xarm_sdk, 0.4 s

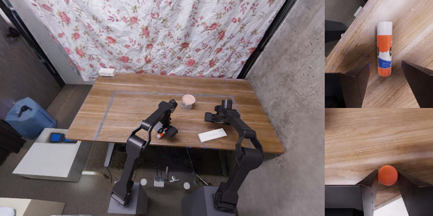R 478 -307 64, 49 -5 -87, -11 -99 0, 22. L 385 53 53, 1 0 -100, 74 68 0, 48. Camera -61 68 856, 62 1 -79, 4 -100 3
right.set_servo_cartesian([478.2, -306.8, 63.8, -179.9, -29.3, -6.6])
right.set_gripper_position(216)
left.set_servo_cartesian([385.3, 52.7, 53.5, 179.8, 0.3, 132.5])
left.set_gripper_position(475)

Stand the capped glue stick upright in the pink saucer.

right.set_servo_cartesian([478.3, -306.8, 63.7, -180.0, -29.2, -6.6])
right.set_gripper_position(0)
left.set_servo_cartesian([386.3, 52.6, 15.0, 179.9, -0.2, 131.3])
left.set_gripper_position(476)
